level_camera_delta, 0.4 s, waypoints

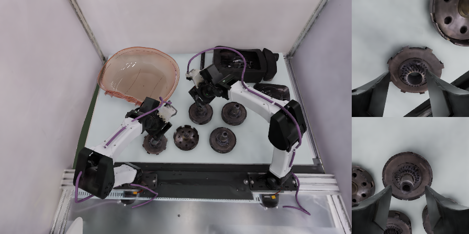R 73 818 515, -43 82 38, 66 0 75, 54. L -139 871 379, 27 92 29, 66 4 -75, 57. Camera 950, -5 88 46, 100 6 0

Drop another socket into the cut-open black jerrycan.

R495499500500501501501 L515446481495499498494
